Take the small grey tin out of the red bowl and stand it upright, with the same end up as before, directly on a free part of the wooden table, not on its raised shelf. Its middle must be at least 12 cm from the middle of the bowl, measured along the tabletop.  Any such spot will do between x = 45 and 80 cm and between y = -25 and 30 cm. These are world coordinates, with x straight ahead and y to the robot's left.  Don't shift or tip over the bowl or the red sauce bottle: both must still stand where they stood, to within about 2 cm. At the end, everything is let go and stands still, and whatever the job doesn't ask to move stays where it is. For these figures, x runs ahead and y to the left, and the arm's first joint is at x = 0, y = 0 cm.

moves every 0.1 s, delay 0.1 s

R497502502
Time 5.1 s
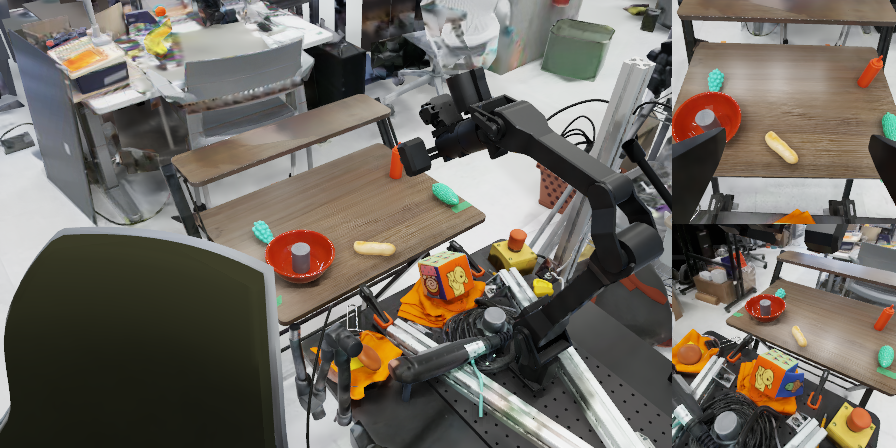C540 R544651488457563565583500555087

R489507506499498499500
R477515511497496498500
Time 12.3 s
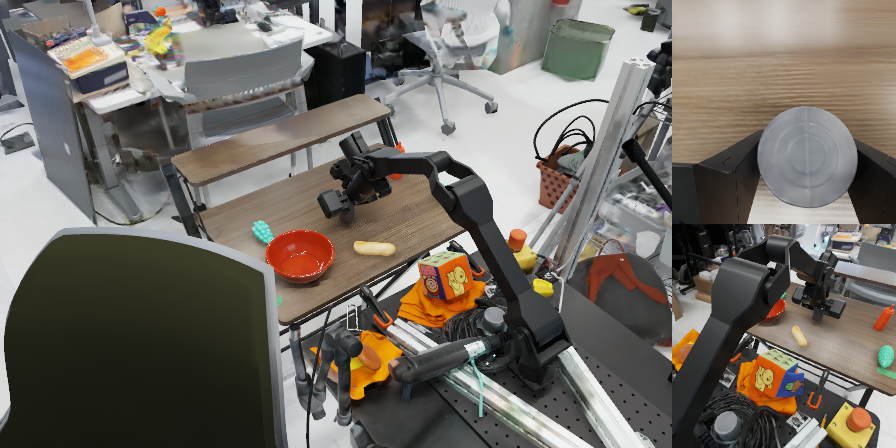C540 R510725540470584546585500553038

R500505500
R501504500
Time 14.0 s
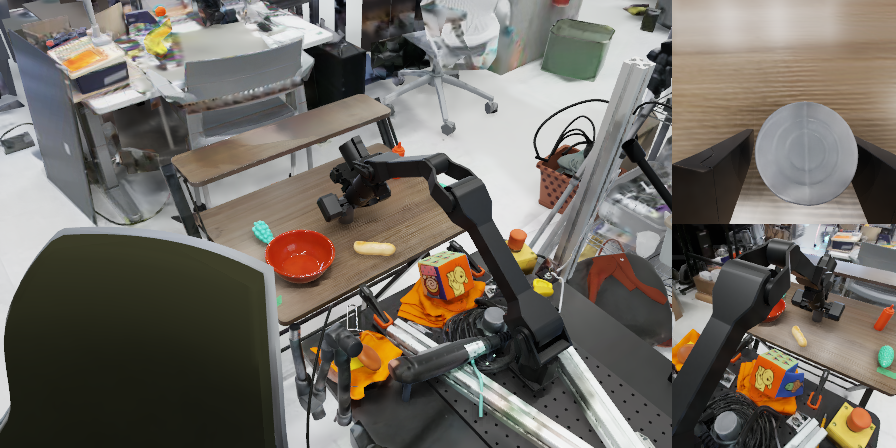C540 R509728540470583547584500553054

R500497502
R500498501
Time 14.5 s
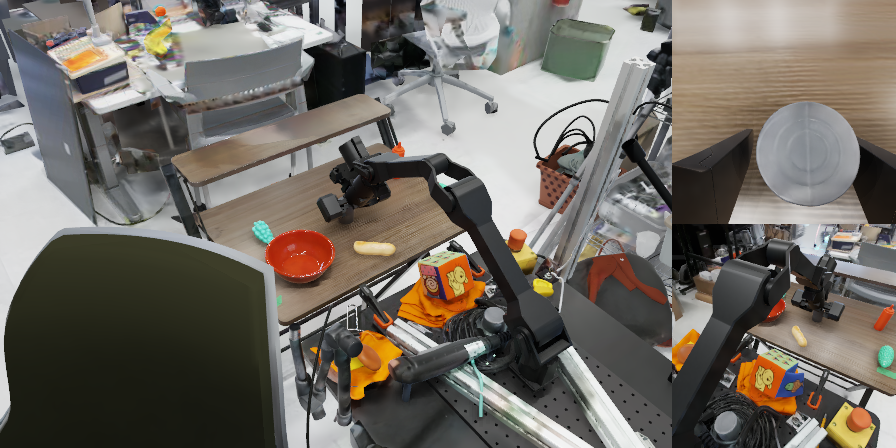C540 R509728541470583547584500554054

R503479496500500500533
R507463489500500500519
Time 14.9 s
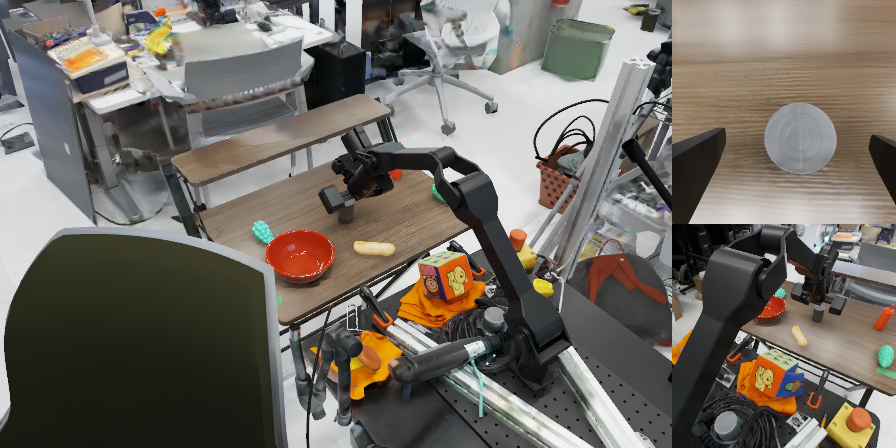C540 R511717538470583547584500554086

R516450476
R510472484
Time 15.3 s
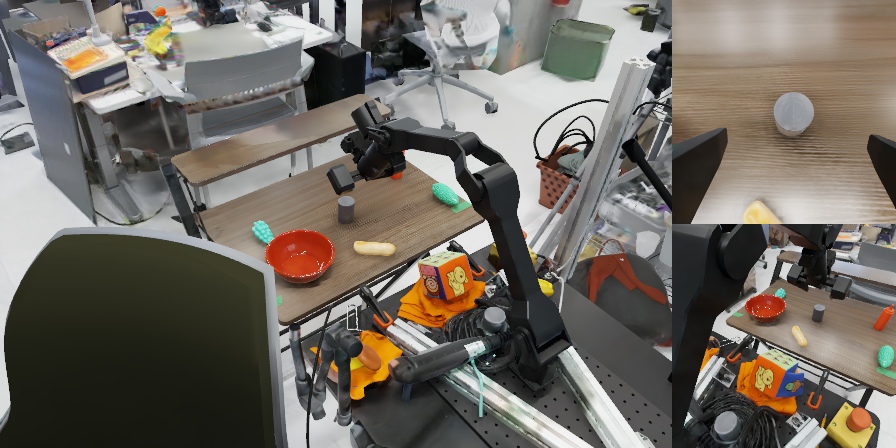C540 R515701531469582548584500554085

R501502500
hold
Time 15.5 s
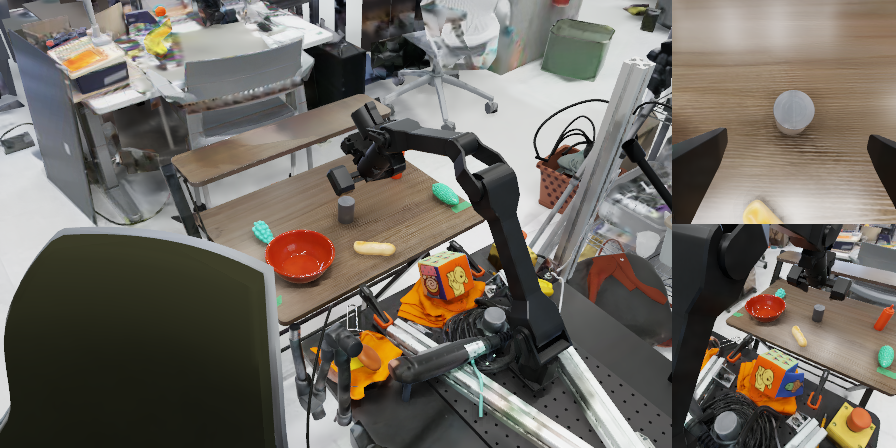C540 R515701531470583547584500554085

hold
hold
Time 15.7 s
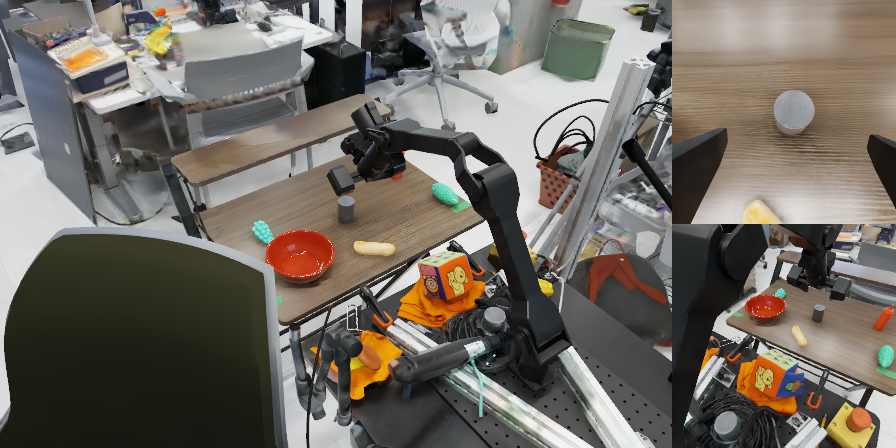C540 R515701531470583547584500554085

hold
hold
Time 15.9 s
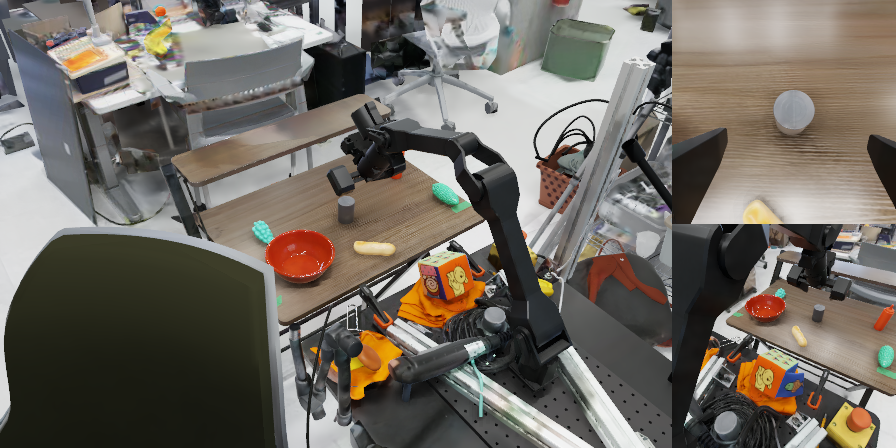C540 R515701531470583547584500554085

hold
hold
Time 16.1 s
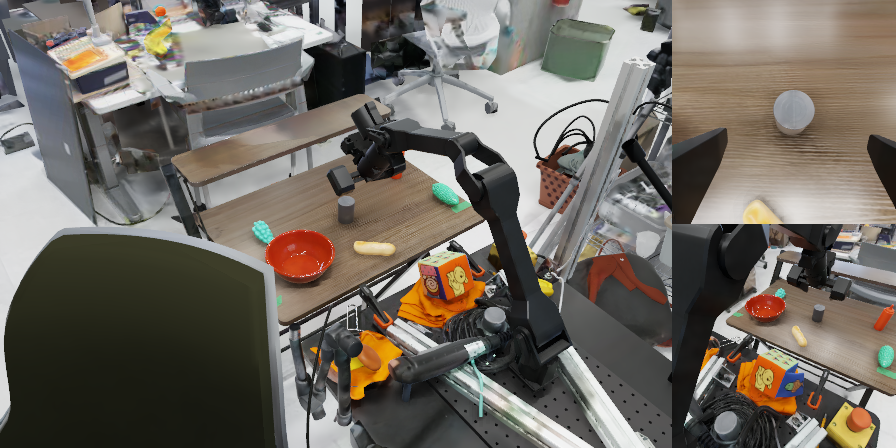C540 R515701531470583547584500554085

hold
hold
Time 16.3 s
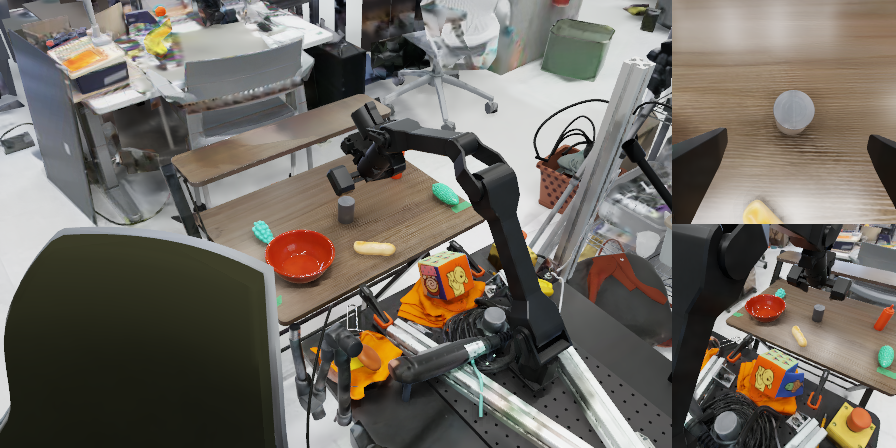C540 R515701531470583547584500554085

hold
hold
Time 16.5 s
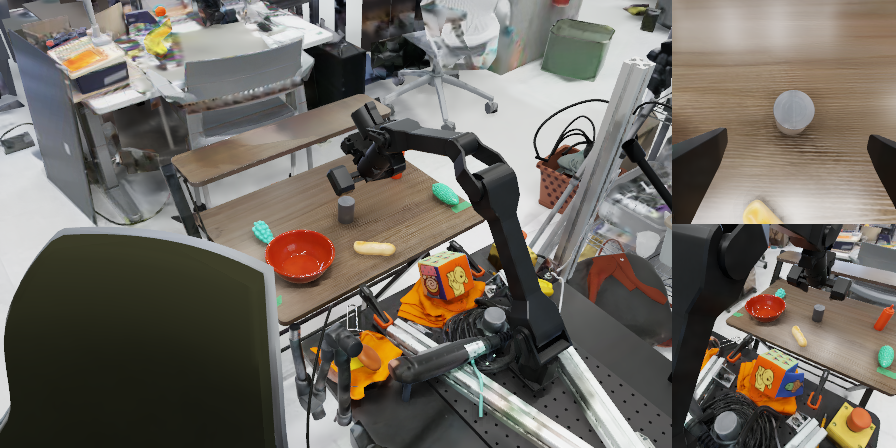C540 R515701531470583547584500554085

hold
hold
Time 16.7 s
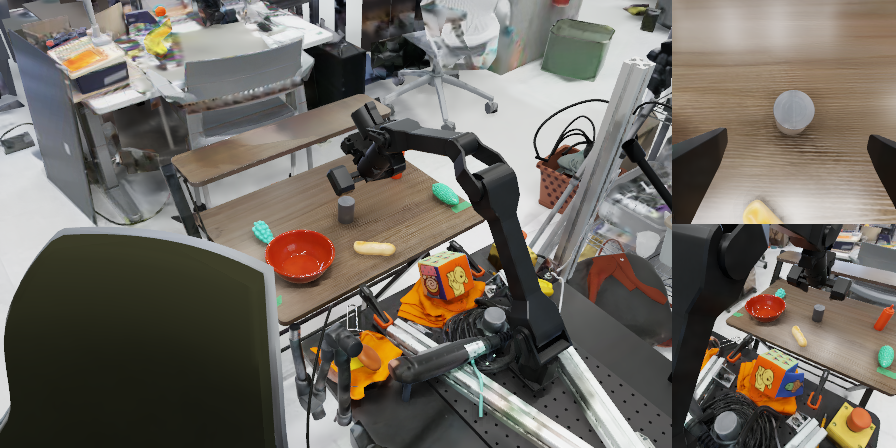C540 R515701531470583547584500554085

done
